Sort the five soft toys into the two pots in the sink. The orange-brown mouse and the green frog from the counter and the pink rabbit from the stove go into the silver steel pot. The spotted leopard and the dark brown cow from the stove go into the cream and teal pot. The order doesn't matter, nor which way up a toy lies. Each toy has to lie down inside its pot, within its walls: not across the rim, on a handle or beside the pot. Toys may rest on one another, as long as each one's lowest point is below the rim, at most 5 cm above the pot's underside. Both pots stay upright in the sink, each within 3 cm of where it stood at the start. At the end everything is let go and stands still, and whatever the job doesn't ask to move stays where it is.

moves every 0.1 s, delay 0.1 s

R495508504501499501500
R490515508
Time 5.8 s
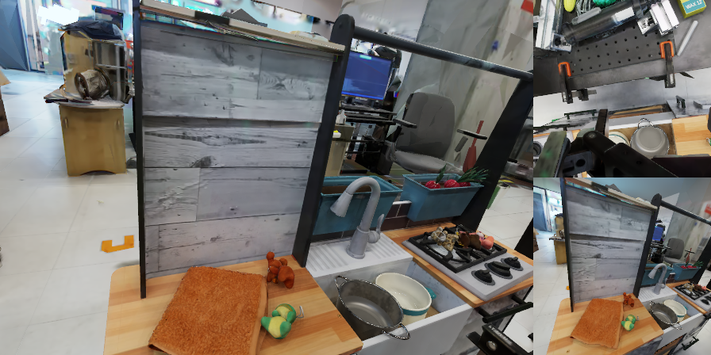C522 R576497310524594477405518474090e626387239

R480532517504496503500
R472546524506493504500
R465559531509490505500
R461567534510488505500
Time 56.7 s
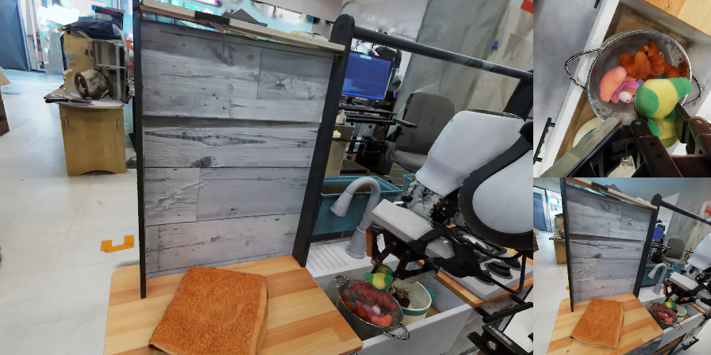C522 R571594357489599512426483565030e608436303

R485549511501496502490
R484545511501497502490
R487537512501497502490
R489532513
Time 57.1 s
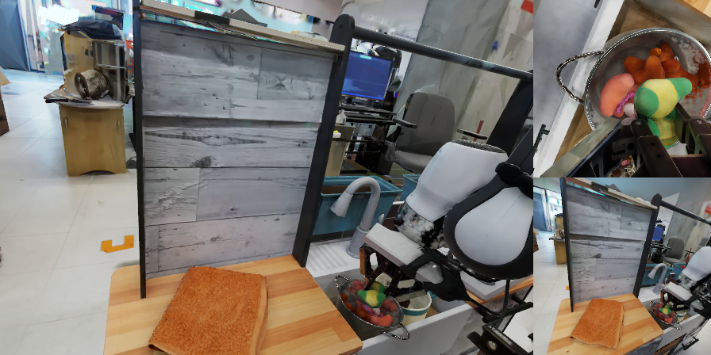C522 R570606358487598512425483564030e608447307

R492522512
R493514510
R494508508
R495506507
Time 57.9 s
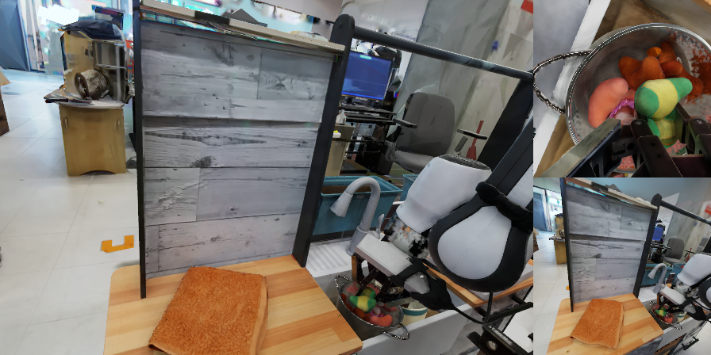C522 R568612360486598513424481562030e607453309

R498503500
R499502499
hold
hold
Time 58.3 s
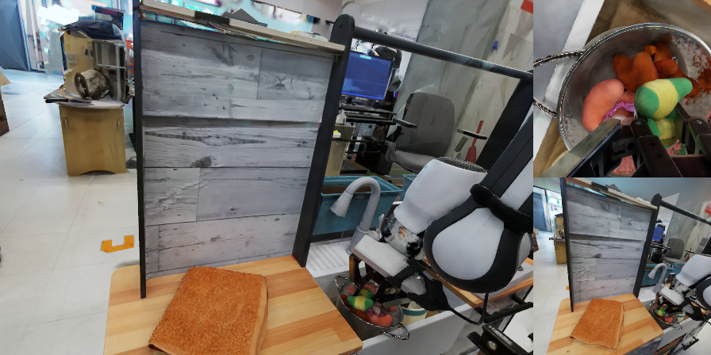C522 R567613361485598513423481561030e607455309

R502499499
R502498500
R502498500
R502498500
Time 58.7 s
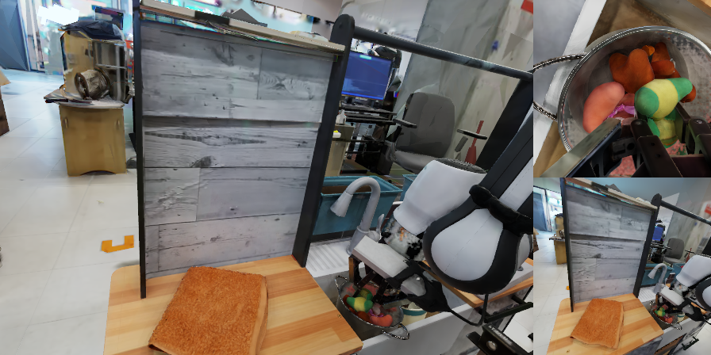C522 R567613361485598513424481562030e607455309

R501498500
R501498500
R501498500
R501498500500500499518
R501498500500500499518
R501498500500500499518
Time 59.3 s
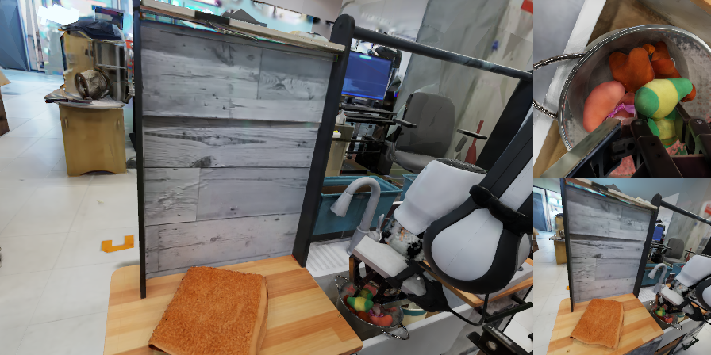C522 R567613361485598513424481562034e607455309

R501498500500500499510
R502490499
R503482498
R506466495
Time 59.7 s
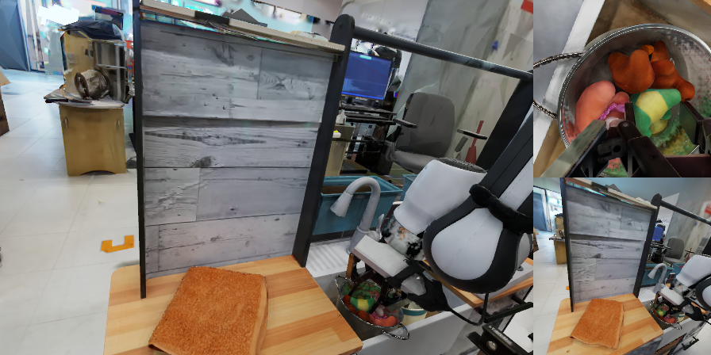C522 R567613361485598513424480562048e607454309

R509453492
R512439486
R515430481
R517428473
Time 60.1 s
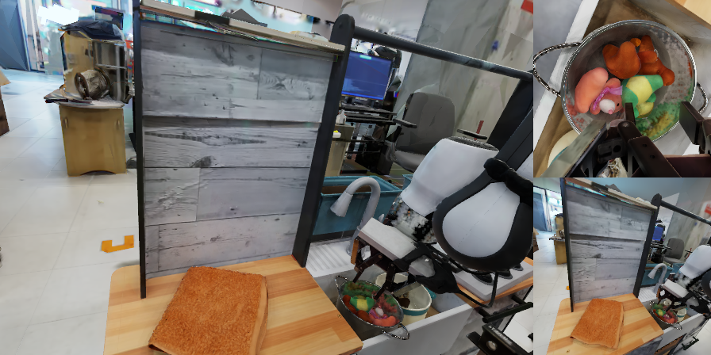C522 R568602362485598514423480561048e608445307

R518429467
R516441466
R515452467
R511470475
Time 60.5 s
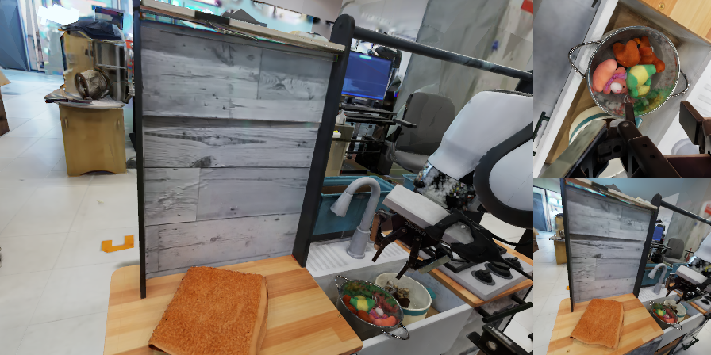C522 R571584356486598514423481561048e612428300

R507483483
R504491490
R501496495
R500497497
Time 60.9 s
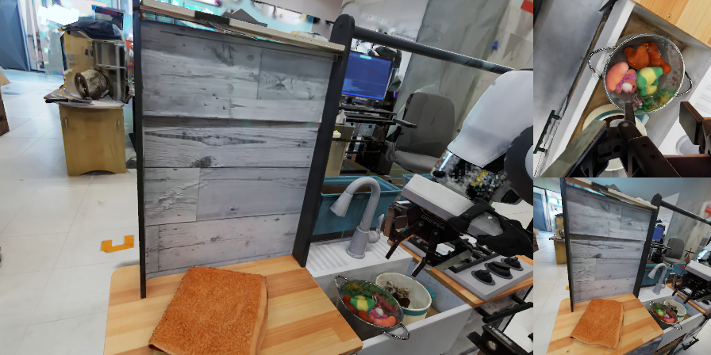C522 R573578351487598513423482561048e614421297

R500497499
R500497500
R500497500
R499498500
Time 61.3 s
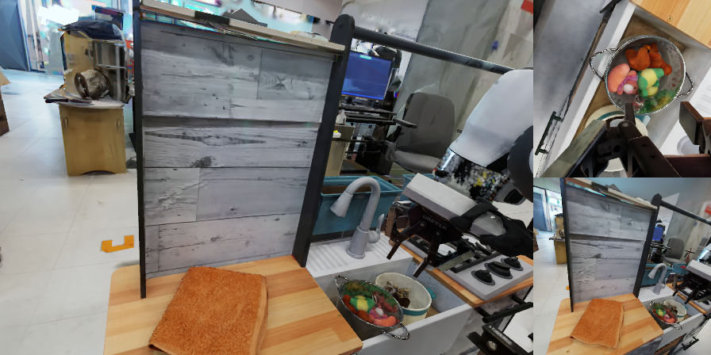C522 R574578351486598512423481562048e614421297

hold
hold
hold
hold
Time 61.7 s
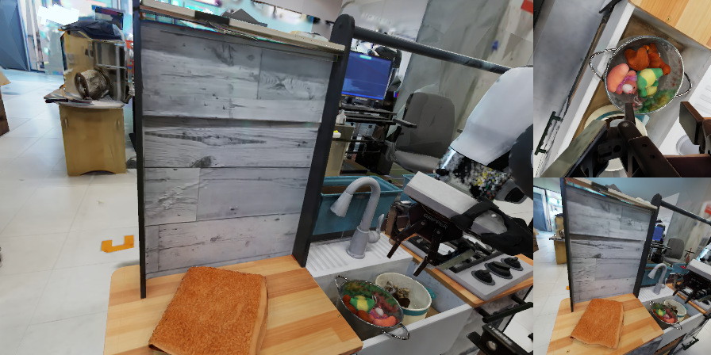C522 R573577351486598513423481562048e614420296

hold
hold
hold
hold
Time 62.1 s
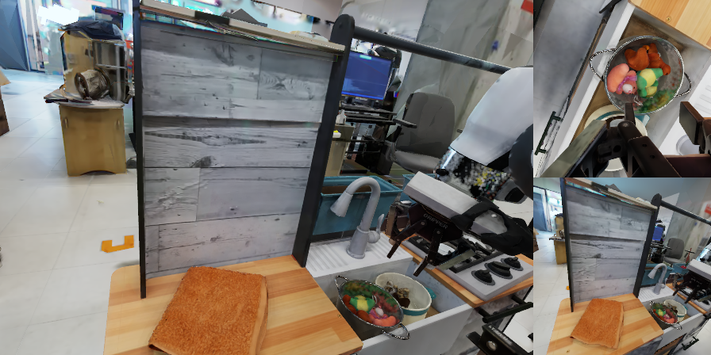C522 R573577351486598513423481562048e614420296

hold
hold
hold
hold
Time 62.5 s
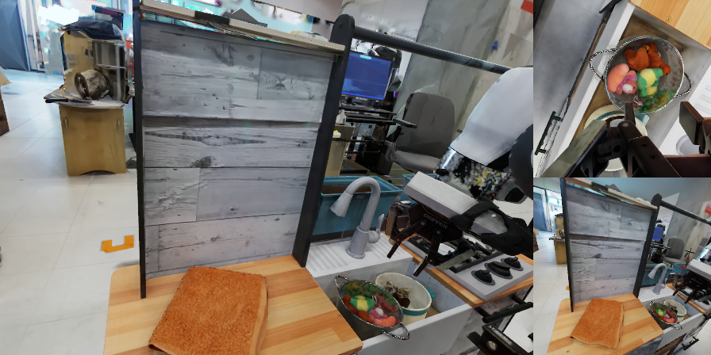C522 R573577351486598513423481562048e614420296

hold
hold
hold
hold
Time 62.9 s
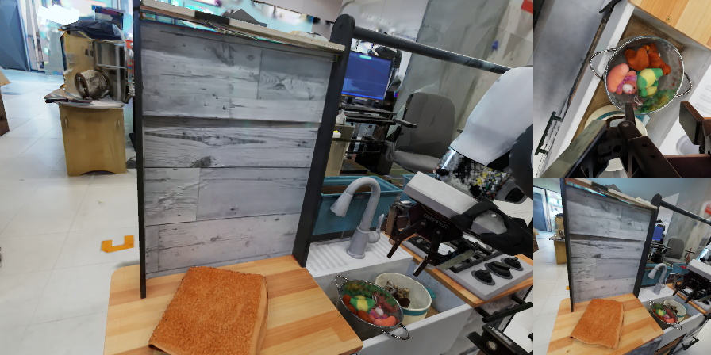C522 R573577351486598513424481562048e614420296

done
